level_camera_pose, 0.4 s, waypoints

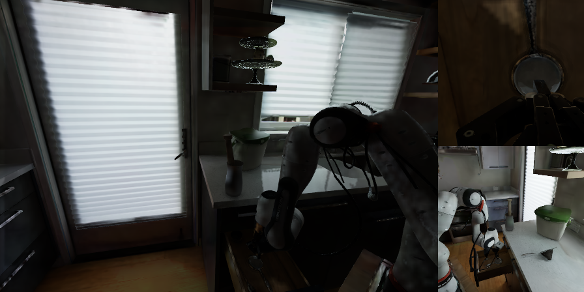R 206 721 636, -3 100 7, -98 -1 -17, 0. Camera 475, 1 29 96, 100 -3 0
R552680409497600507402499483000

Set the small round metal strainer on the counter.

R550682410499600504400499502054
